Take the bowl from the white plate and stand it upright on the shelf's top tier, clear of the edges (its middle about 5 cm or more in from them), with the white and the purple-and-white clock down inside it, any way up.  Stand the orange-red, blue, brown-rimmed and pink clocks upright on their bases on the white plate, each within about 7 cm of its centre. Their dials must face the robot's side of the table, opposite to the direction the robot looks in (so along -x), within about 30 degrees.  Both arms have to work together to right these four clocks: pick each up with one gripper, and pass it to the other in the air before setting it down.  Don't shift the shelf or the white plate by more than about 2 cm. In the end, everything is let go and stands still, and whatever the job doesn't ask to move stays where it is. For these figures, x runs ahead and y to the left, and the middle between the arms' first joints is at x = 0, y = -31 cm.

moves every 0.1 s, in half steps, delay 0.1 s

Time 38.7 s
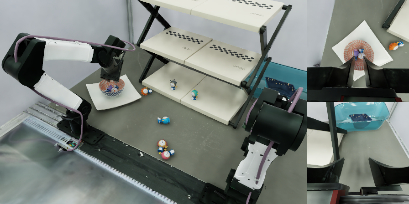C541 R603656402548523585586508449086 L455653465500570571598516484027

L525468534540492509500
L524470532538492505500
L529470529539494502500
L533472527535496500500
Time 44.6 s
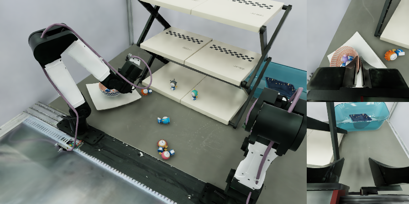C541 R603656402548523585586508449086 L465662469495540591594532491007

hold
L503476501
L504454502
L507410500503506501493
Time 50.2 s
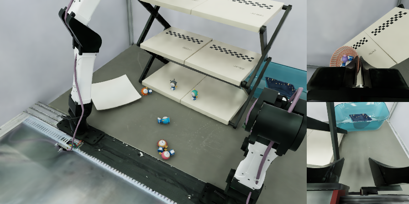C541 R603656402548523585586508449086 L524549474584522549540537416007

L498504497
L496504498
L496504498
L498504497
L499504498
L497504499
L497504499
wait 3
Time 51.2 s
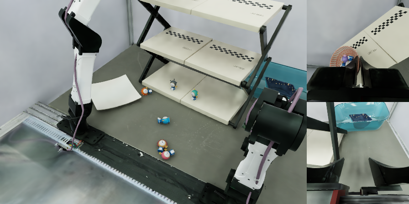C541 R603656402548523585586508449086 L524550474584523549539537416007

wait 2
L500504500498498501493
L501510502497500502493
L501512502
L503516501495500503493
L504522502494500506493
L505520504494498506493
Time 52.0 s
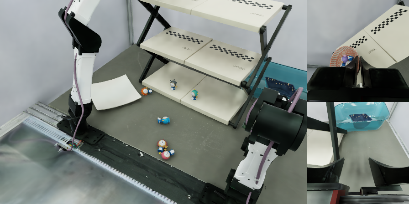C541 R603656402548523585586508449086 L524551474584524549539537415007

L505524504492498507493
L506526506493498504493
L512530509491500505493
L516538511491500508493
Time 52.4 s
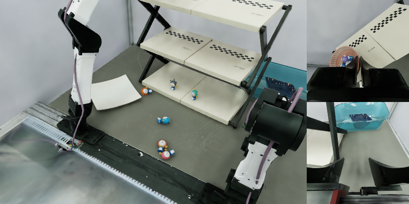C541 R603656402548523585586508449086 L523552473583526549538536415007

L515528510491500505493
L514528512491498505493
L517532513491498505493
L521540515491498508493
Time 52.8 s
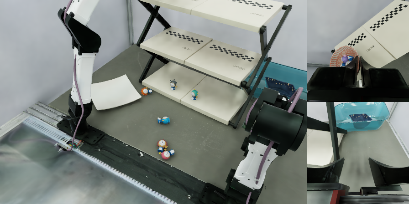C541 R603656402548523585586508449086 L522553473583528548538536415007

L521544515489498509493
L522548517487500510493
L522550517487500510493
L521546515488500507493
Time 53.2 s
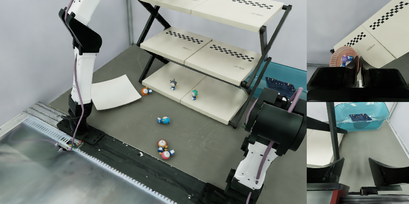C541 R603656402548523585586508449086 L523554473583530548537535414007

L517538513490498506493
L517536513491498505493
L514534512491498505493
L514534512491498505493
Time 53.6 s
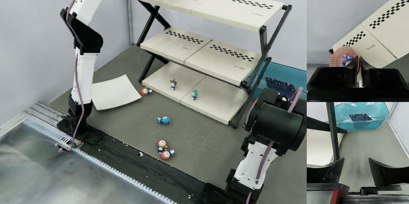C541 R603656402548523585586508449086 L523556474582531548537535414007

L513534511491498505493
L513534511491498505493
L512532509491498505493
L500500500500500500493
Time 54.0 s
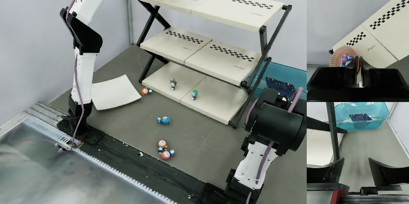C541 R603656402548523585586508449086 L524556474582530548537535414007

L500500500
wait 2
R497498495498500501500 L500500500500500500520
R493496488497500502500 L500500500500500500520
R488492479493500504500 L500500500500500500518
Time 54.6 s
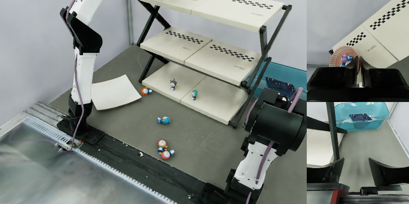C541 R603656402548523585586508449086 L524555474583530548537535414016

R484490473491500505500 L499504498
R478498467486498508500 L499504498
R475512462482498513500 L499504498
R468524458476496519500 L493484497502500496500
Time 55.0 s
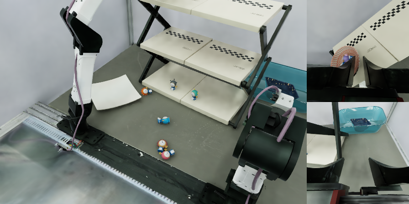C541 R602650400548521585586508450086 L524555474583529548537536414026

R465526458474496523500 L489464493508500490500
R460526456474496527500 L467456476509500488500
R456518458474494530500 L443448459510500485500
R453516465477494535460 L421452442511500487500
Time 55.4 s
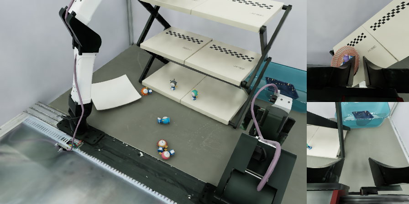C541 R596650394544530585587510452086 L523555474583529548537536414026

R451518469476494538460 L413448436510500485500
R451524473479496538460 L418460442507500489500
R449524477479496538486 L430486449503500493500
R448518482481496539491 L437512456
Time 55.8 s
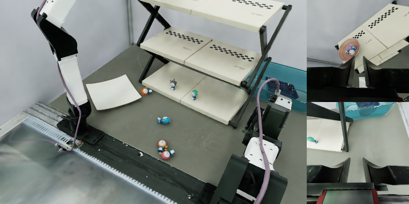C541 R591651390536543583586518453040 L509548463584522549540537416026

R449510489485496537500 L441530460495498503500
R445506491485496537500 L444542466492496502500
R440506489483496538500 L449552472489494502500
R448504491486498534500 L461558481488494503500
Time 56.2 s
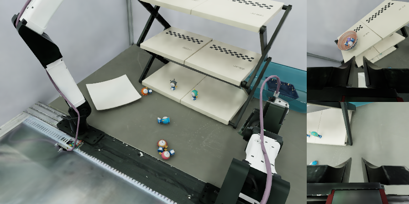C541 R584654389527554580584528453035 L499552456584524549539536415026

R448502491485500533500 L473566493488494503500
R449504489482500532500 L484572500487492501500
R450504490482500532500 L490576506485492502500
R452504489481502530500 L492578507485492502526
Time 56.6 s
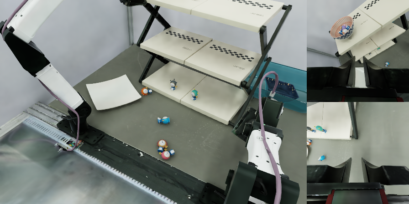C541 R576654388517562577581536454035 L493564454581530550540532414026

R452504489480504528500 L493574509484492500526
R447504490480504528500 L493582509484492500519
R449502489477506528500 L492586510482490501500
R455502487475508524500 L493586509484492500500
